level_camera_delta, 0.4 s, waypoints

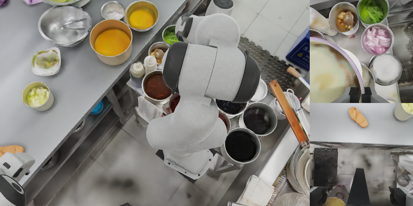R -441 949 20, 1 100 1, 59 -1 81, 78. L 213 1098 581, -5 100 -8, 74 9 66, 3. Camera 1306, 0 96 29, 100 0 0

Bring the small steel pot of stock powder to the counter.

L336472447503501500497
